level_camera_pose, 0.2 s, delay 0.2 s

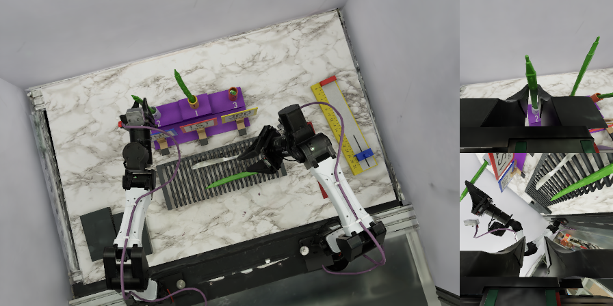R 48 1086 98, -73 68 -7, 57 54 -62, 44. L -263 1115 279, -10 1 99, 99 -5 10, 17. Camera 1342, 0 99 11, 100 0 0
R512772275427568493557554438044 L434779320490501599599495510017

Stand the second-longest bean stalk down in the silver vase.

L434779320490501599599495510046
